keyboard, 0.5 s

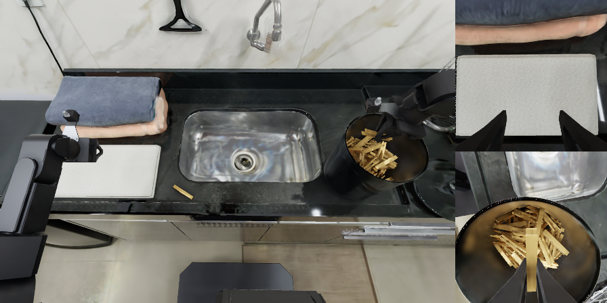R 398 521 328, -18 98 3, 18 0 98, 10. L -425 616 332, 0 91 42, 100 0 -2, 59. Camera 931, -1 88 47, 100 1 0

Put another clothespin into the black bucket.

R> d13 f1 w3 e2 j1 x10
